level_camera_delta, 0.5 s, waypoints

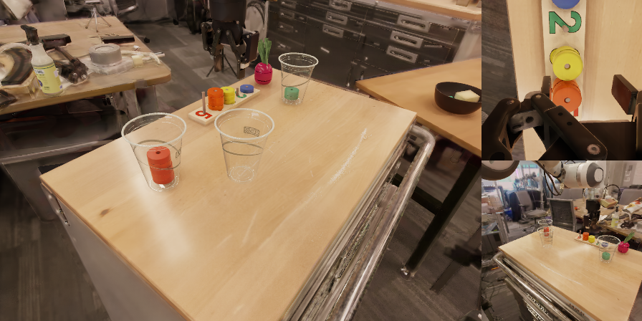R -17 259 658, 2 100 1, 79 -1 -62, 64. Camera 348, 2 62 79, 100 -4 0

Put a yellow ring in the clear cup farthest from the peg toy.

R497540508500499502499
